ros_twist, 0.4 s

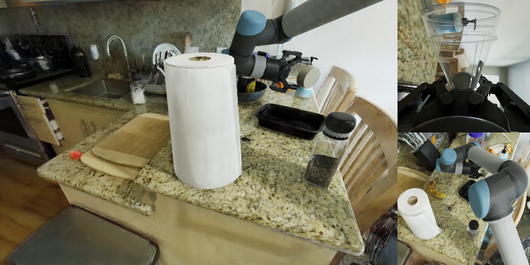R 621 -16 160, -36 -91 -20, -7 -19 98, 79. Camera 136 606 355, 78 -34 -52, -41 -91 -3

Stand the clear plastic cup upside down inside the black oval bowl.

twist: {linear: {x: -0.028, y: 0.073, z: 0.054}, angular: {x: 0.15, y: 1.41, z: 0.29}}
gripper: {position: 0.039}
